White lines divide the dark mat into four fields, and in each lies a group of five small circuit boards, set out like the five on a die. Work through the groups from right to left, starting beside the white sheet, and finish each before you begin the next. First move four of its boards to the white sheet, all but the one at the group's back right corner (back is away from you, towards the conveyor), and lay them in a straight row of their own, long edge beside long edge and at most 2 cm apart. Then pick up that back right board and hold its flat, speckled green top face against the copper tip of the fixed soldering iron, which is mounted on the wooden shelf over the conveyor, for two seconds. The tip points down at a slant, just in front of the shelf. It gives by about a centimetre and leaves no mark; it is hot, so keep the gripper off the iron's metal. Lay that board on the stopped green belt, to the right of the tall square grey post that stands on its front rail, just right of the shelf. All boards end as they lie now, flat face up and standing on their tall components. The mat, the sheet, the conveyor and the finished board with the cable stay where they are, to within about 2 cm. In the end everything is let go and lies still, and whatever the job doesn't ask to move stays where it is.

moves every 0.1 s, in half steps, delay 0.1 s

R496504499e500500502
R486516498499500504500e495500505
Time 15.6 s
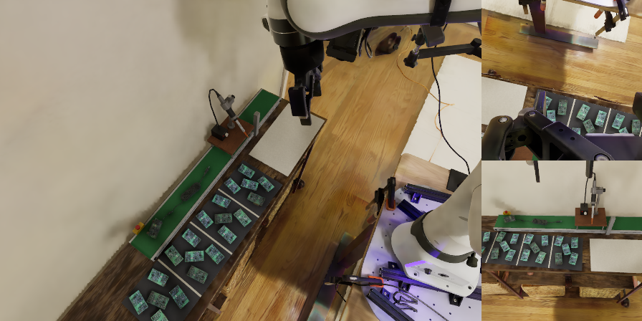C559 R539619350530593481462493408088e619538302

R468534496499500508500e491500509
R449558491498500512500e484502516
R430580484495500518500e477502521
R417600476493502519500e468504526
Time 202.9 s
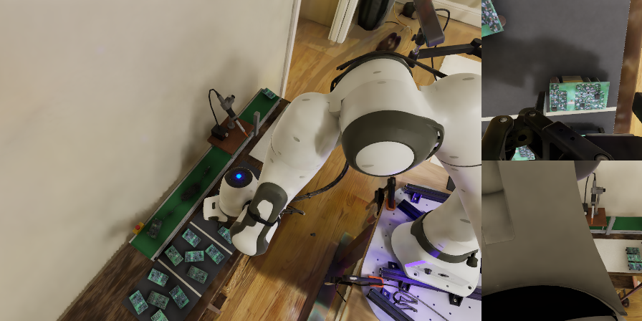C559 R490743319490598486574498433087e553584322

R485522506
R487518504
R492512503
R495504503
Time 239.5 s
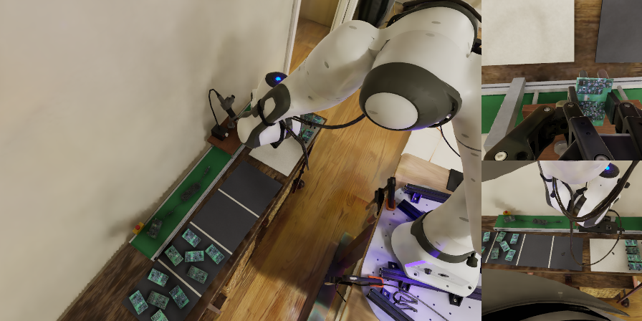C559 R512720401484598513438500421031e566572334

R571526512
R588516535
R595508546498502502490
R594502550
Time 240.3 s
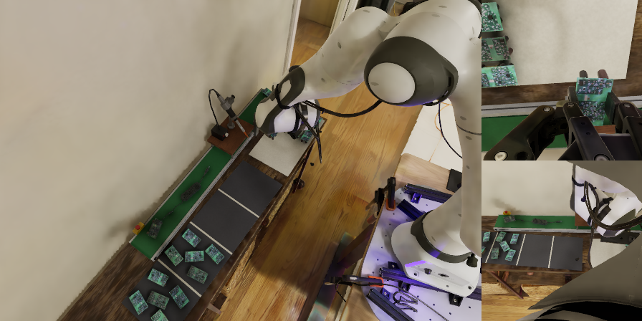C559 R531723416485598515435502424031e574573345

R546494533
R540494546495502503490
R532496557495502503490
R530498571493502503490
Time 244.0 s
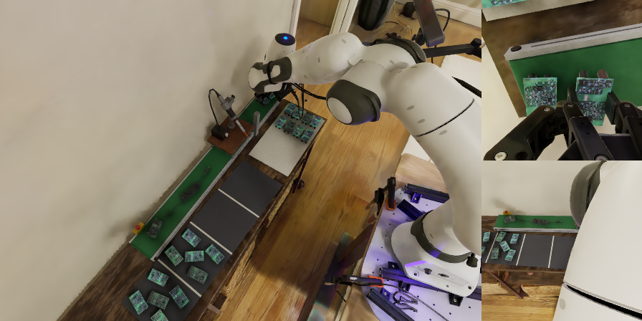C559 R526734466486598515428501431032e573610363

R498504500
R496500501
R496498499
hold
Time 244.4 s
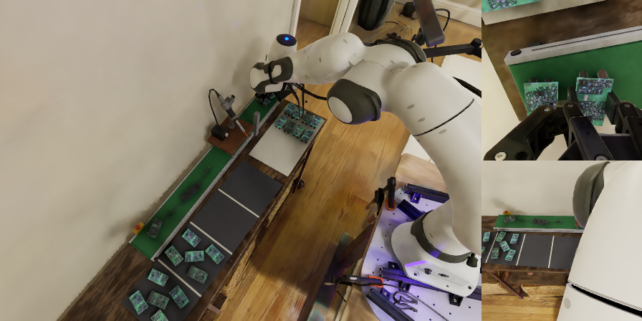C559 R526735466486598514428499431032e573610364

hold
hold
hold
R502500498500500500514
R502500498500500500507
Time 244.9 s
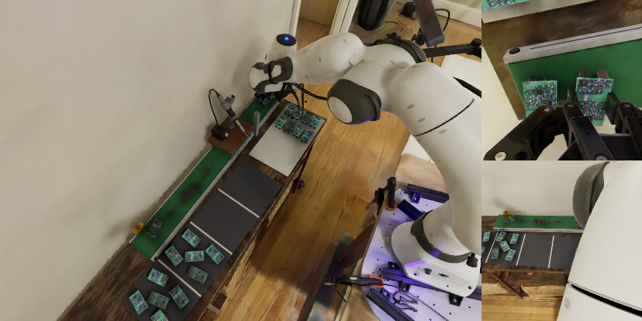C559 R526735466485598515428499431032e573610364

R502500498500500500507
hold
hold
hold
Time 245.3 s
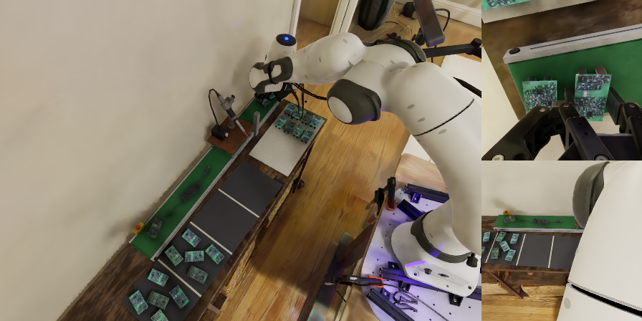C559 R526735466485598515428499431038e573610364

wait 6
R503494494
R505488491
R505474491
R505462491
R514436476500498500500
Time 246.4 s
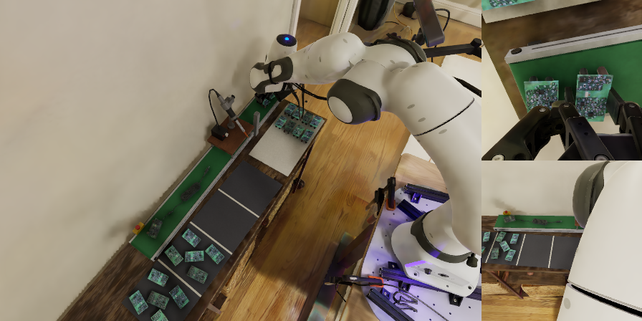C559 R526734466485598515428500431038e574609364

R521418463
R540428435498492498500
R549446412496488497500
R557464395496486497500
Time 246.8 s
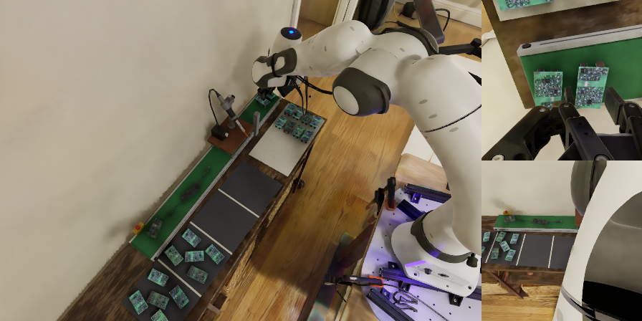C559 R529726464485598516430501429038e574601362

R545480383496482497500
R534488377496478497500
R522490376496474499500
R511488405498482500500
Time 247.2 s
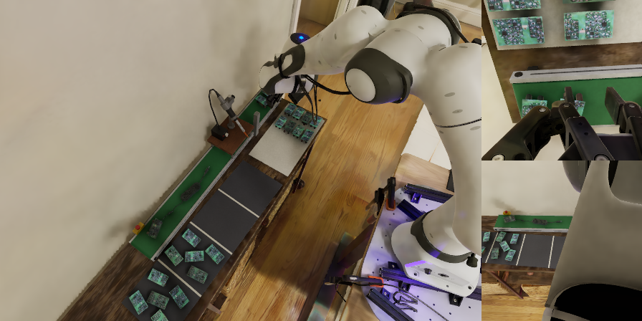C559 R535725451486598514438502422038e576589359

R503486409498482500540
R495486408498480500540
R490488400498478500540
R492486416500482500528
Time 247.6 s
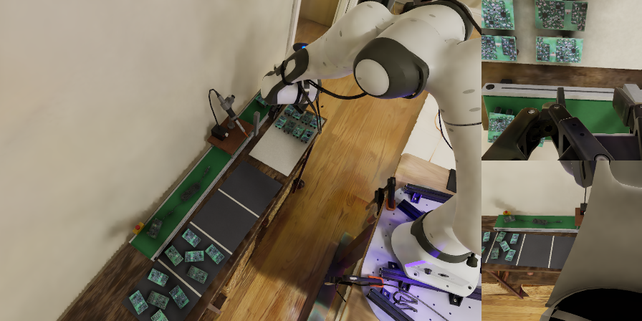C559 R535726438485598511448502415060e577583356

R488486413500482500515
R484486411500480500500
R480488402500476500500
R485486421500482500500
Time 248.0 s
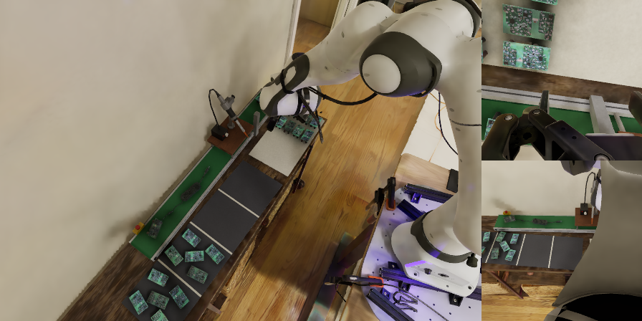C559 R533727426484598509458502409082e576579353

R483486419500482498500
R482486417500480498500
R477486406500476498500
R481486423500482498500
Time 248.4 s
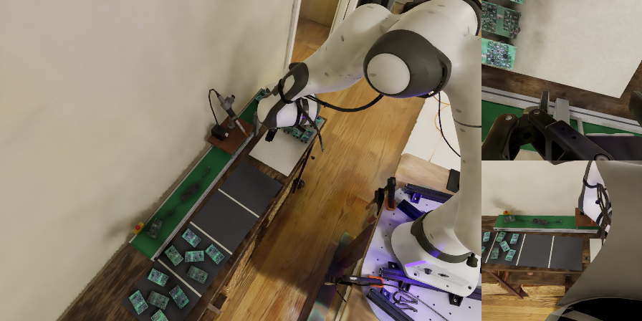C559 R529728415484598507468502405082e576576350

R481486423500482498500
R479486420500478498500
R474488411500476498500
R482486429500480498500
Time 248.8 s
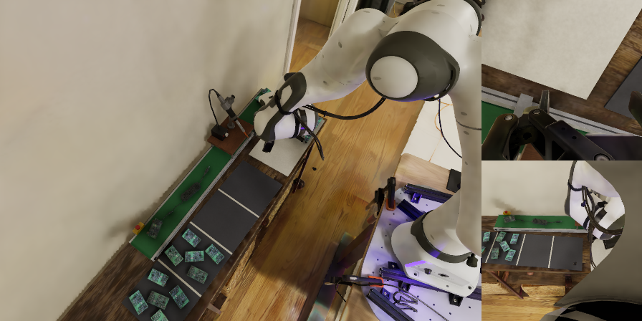C559 R525728403484599505479502402082e574574346

R480488426500480498500
R479488422501478496500
R474488413501474496500
R480486430503480496500
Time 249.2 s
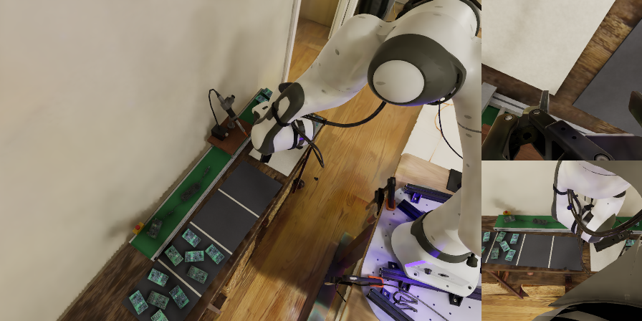C559 R521729392485599503490501401082e572573343

R476486426502478498500
R474488424502478498500
R472488415500474498500
R479488434500480498500
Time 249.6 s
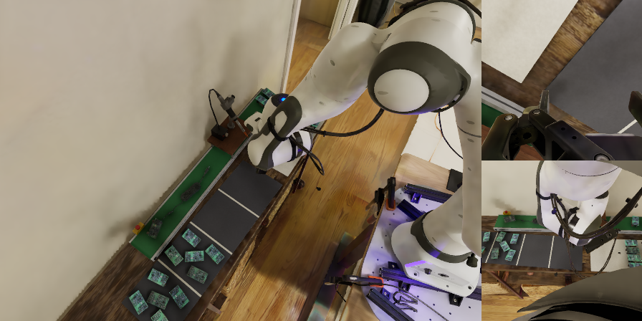C559 R515730379485599501503501400082e569573339

R477488432502480498500
R476488428502478498500
R471488417503474496500
R477488432500480498500
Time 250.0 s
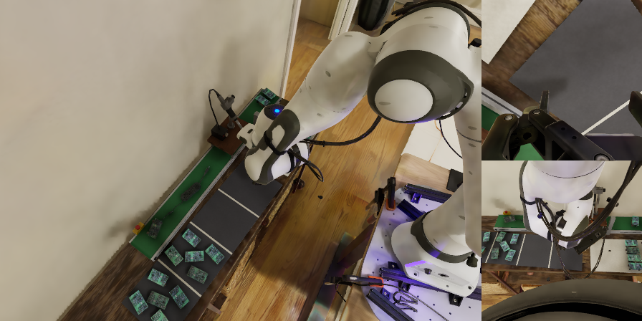C559 R511731370486599500512501401082e567572335

R476488430502478498500
R474488430502478498500
R471488421503474496500
R477488436500480498500
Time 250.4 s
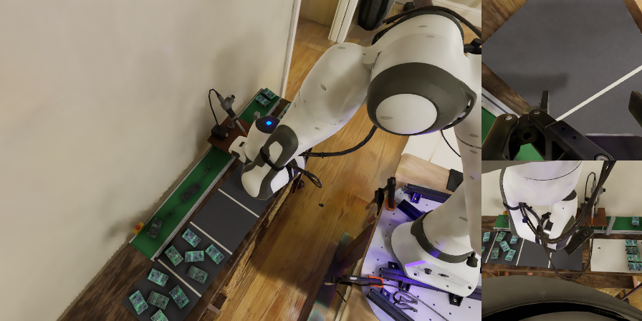C559 R506731359487599498524501403082e564572330

R475490432501480496500
R475492432501480496500
R470494423501476496500
R478494438501482496500
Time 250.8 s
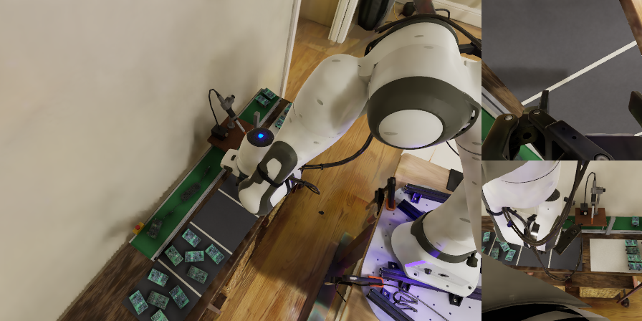C559 R501731348487599497536502407082e562572325

R475496436501482494500
R469498435501480494500
R462500428501478494500
R465500445501484496500
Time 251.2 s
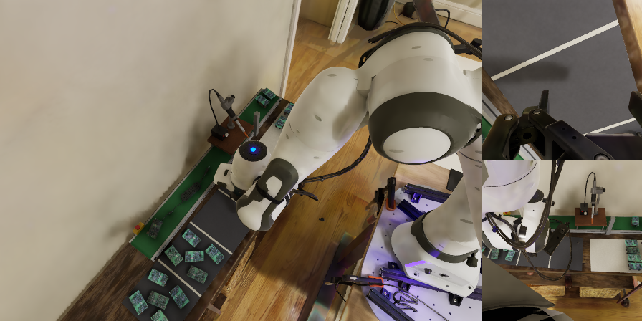C559 R497731337489599496547502412082e560573320

R462502442501484494500
R460506440501482494500
R453508431501480494500
R459510446501486494500
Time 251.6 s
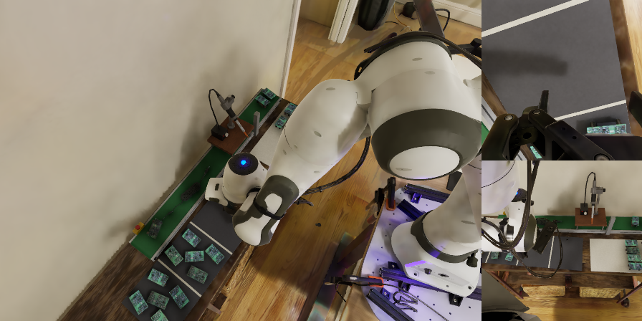C559 R492730327490599494558501418082e558573315

R460514442501486494500
R458518441503486494500
R456520439503486494500
R461518450503490496500
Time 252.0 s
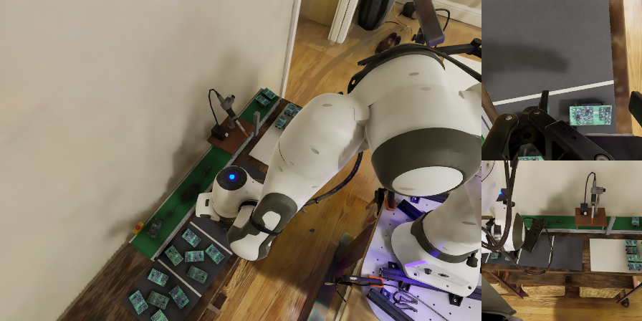C559 R487731316492599493566500425082e556574310

R464520456503494496500
R468522467
R471522474
R475520478503502496500
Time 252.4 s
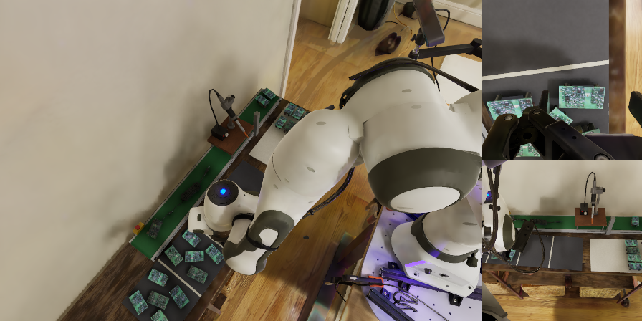C559 R483733308492599492570500429082e554577306

R476518482
R481514491
R485516494503502496500
R486518496503502496500
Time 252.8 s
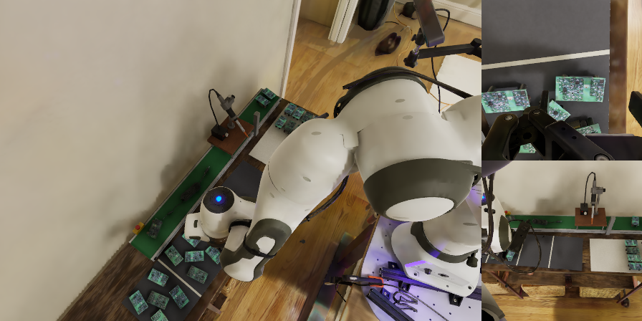C559 R481735305492599492571500429082e552579304

R486520496503504494500
R487522494503504496500
R485520494503504496500
R486516496503504496500
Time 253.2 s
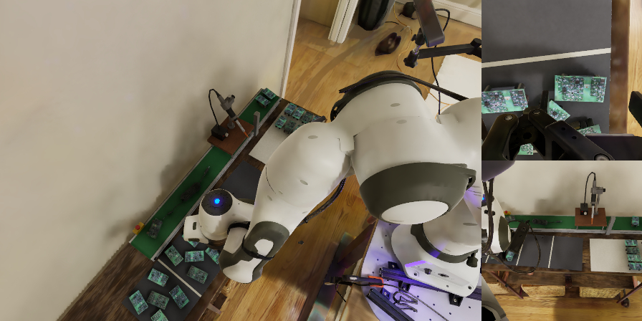C559 R481736304493599492571499430082e552580304

R488512498505504497500
R490510501505504497500
R490508501505504497500
R492506503503504496500
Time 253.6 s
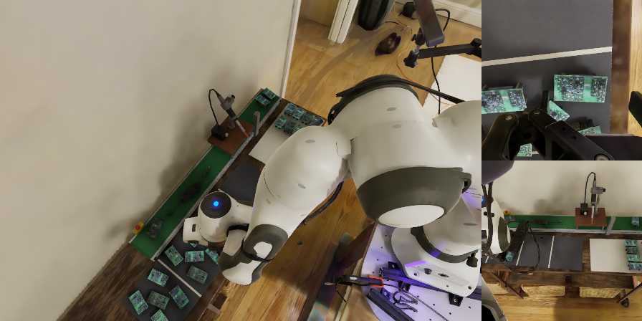C559 R480737303493599492571499430082e551581303

R492506503503504496500
R492506503
R494504501
R496504499
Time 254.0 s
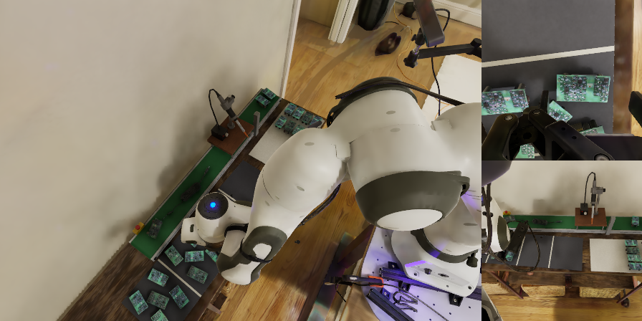C559 R479738304494600493570499429082e551582302

hold
hold
hold
hold
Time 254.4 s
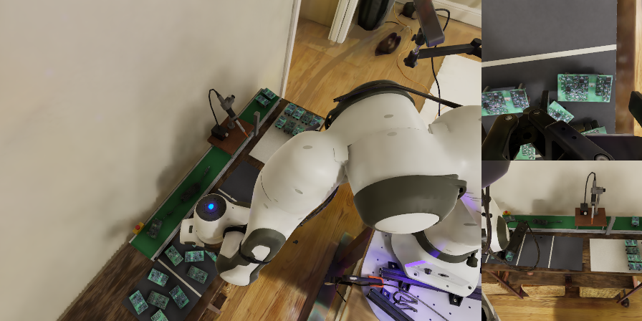C559 R479738304495600494570499429082e550583302

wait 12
R496510499
R492520501
R490522501
R490530501
R490536501
R492538501
R492538501
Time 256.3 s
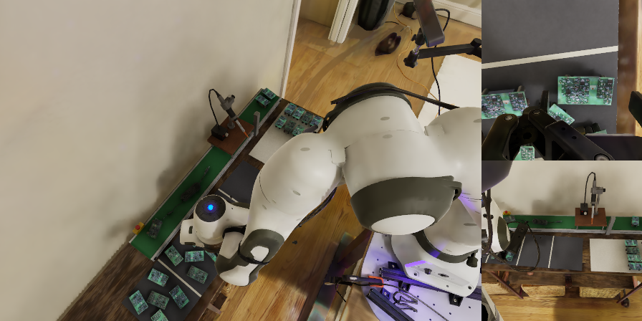C559 R479741304495600494570499429082e549585302

R490536501
R490532501
R492526501
R498522502
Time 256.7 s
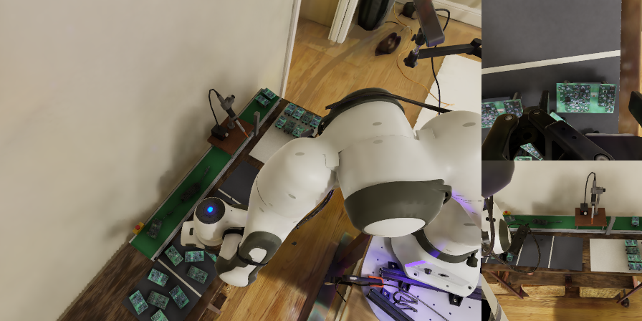C559 R479744304496600494570498429082e548587302

R496518501
R494516501
R494514501
R492514501
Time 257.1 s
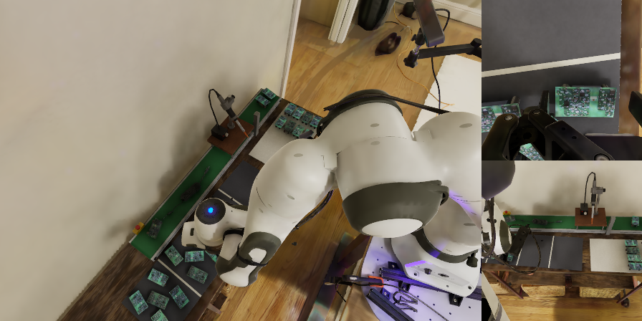C559 R480745304497600494570498429082e548588302

R492514501
R494512499
R494510497
R494504497
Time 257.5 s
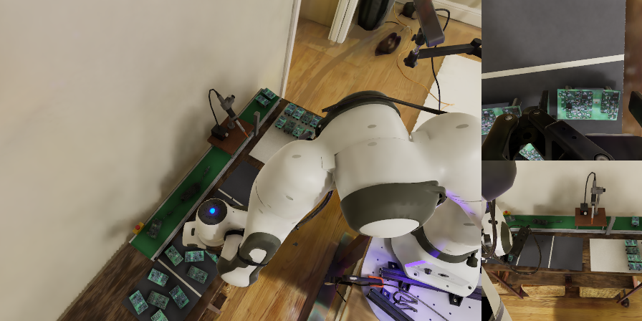C559 R480746304495600494570499428082e548589302

R494500497
R496498499
hold
hold
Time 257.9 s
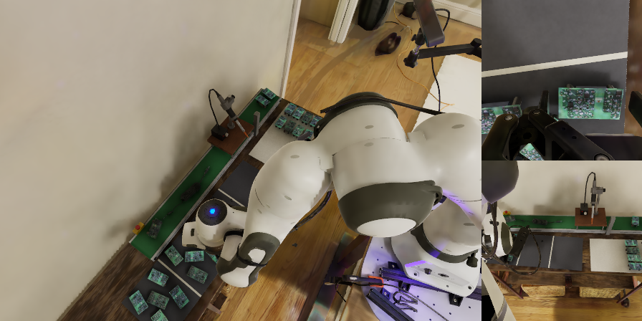C559 R479746304494600494570499428082e547589303

hold
hold
hold
hold
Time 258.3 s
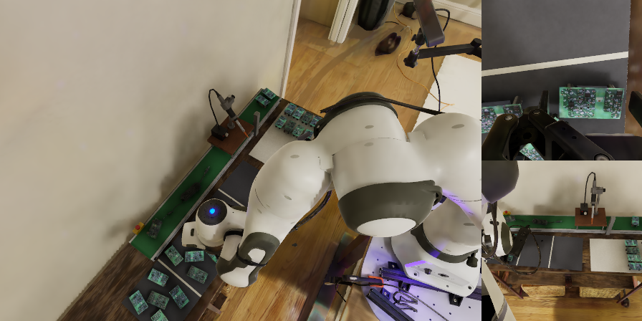C559 R479746304494600494570499429082e547589303

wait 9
R502500500500500500460
R502498500500500500460
R502498500500500500460
R502498500500500500460
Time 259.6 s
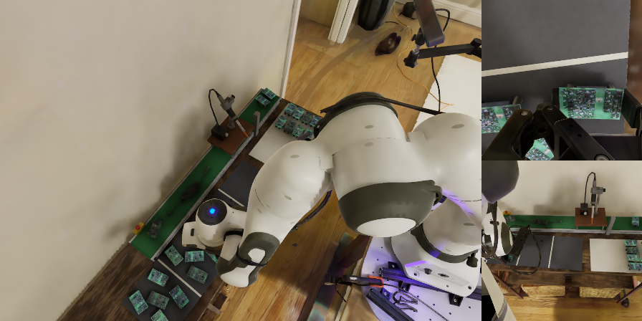C559 R479746304494600494570499429062e547589303

R502498498500500500460
R502498498500500500460
R502498498500500500460
hold
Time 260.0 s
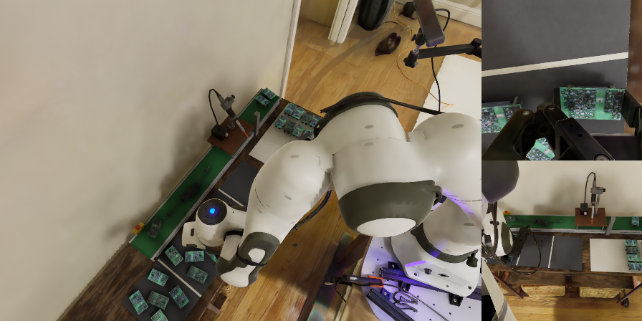C559 R479746304494600494570499429061e548589303

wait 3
R508476499
R512452500
R515426508
R516404518
R526412544500508500490
R539428570500514500490
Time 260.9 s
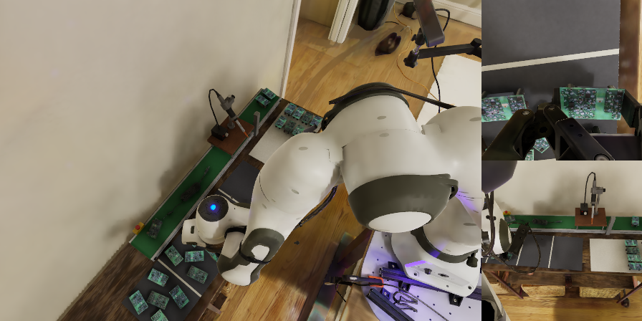C559 R479739304494600493570500429061e550584303

R548448586500518498490
R553470594500524498490
R552480592500530500490
R548486590500534500490
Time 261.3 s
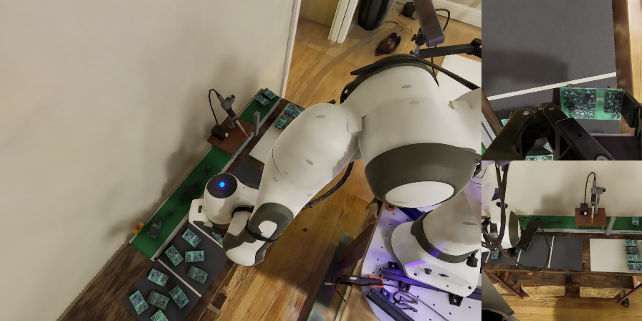C559 R487733318495600494562498421061e555576309

R531486565502526502490
R529486565502526502490
R531484567503530505490
R537484578503534505490
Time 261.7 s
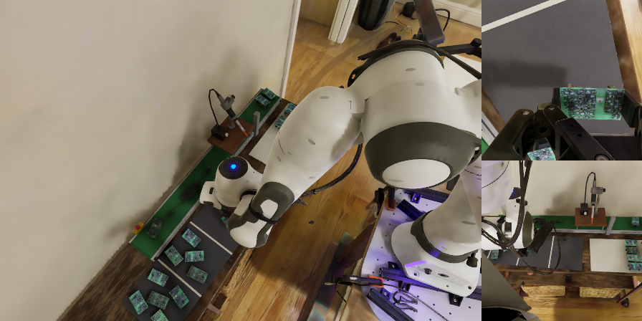C559 R493733328495600494552498414061e557575314

R529484565503528505490
R532484571502530502490
R532484575502534502490
R537484582502538502490
